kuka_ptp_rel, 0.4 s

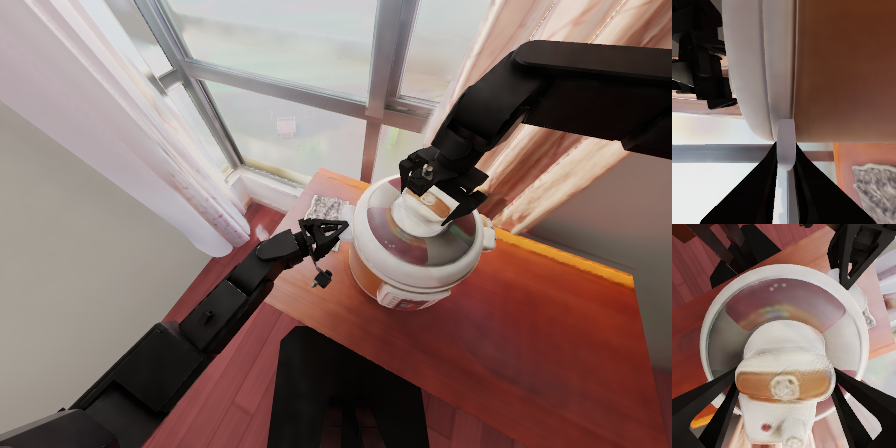R joints -79 39 90 -98 -67 71 61, 456 -133 289, -18 19 -97, 76 65 -2, 93. L joints 0 -24 -31 99 -70 4 32, 455 22 200, 44 -90 0, 0 0 -100, 16. Torso joints 35. Base. Camera 218 24 624, 50 3 -86, 2 -100 -2

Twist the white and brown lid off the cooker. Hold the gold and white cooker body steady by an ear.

R: PTP_REL {A1 0.56, A2 3.03, A3 1.94, A4 -3.93, A5 -2.70, A6 -13.09, A7 2.54}
R: GRIP(81.5)
L: PTP_REL {A1 0.01, A2 0.02, A3 0.01, A4 -0.05, A5 -0.01, A6 0.07, A7 0.03}
L: GRIP(4.5)
